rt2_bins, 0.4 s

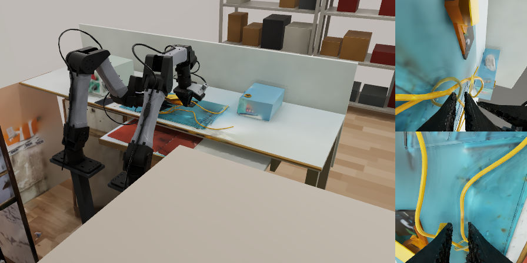R 480 -44 110, 15 2 -99, -99 -1 -15, 19. L 463 38 91, 82 -45 -37, 33 -16 93, 12. Camera -669 -777 724, 75 44 -49, 51 -86 0

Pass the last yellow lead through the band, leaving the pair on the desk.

0 110 118 154 129 129 129 179 106 137 143 127 127 128 209
